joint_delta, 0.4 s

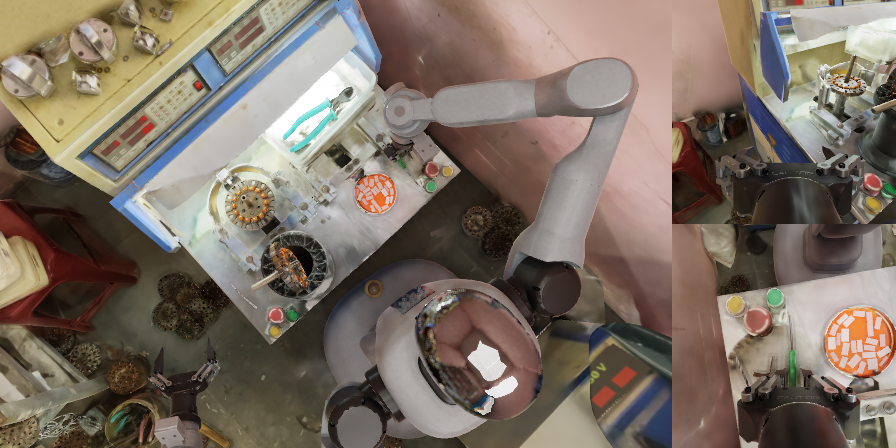R joints -122 -42 76 108 -6 35 -59, 388 -216 15, -7 1 -100, 2 100 1, 22. L joints 137 -50 -111 -124 -58 29 45, 295 438 167, 75 -32 -58, -39 -92 0, 101. Camera 189 106 1344, 11 -7 -99, -57 -82 -1

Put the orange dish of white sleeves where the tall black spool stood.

R518504500503519509487502
